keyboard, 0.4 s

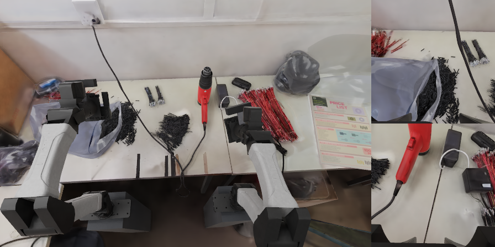R 215 751 377, -12 76 64, 96 -7 27, 44. L -337 661 422, -4 70 71, 100 -1 7, 74. Camera 877, 1 87 50, 100 -1 0

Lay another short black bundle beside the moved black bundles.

R> d52 f3 s24 k1 e2 l2
